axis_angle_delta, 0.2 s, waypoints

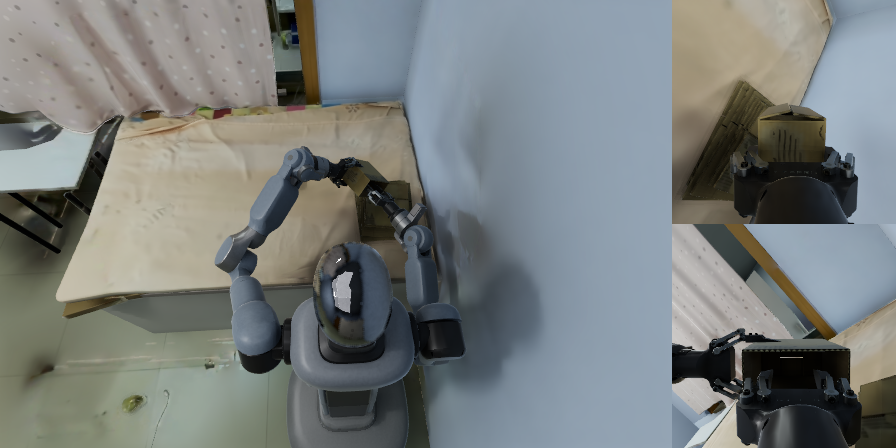R 608 -116 219, 86 50 -7, 34 -66 -67, 58. L 642 -74 233, 32 -68 -66, 39 -55 74, 79. Camera -165 28 1300, 49 -1 -87, -5 -100 -1

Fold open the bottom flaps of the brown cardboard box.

right position: 0.0 0.0 0.1; rotation: 0.58 0.81 -0.06 0.1; gripper: 5.8
left position: -2.4 -1.4 0.3; rotation: 0.32 -0.59 -0.74 1.0; gripper: 6.6
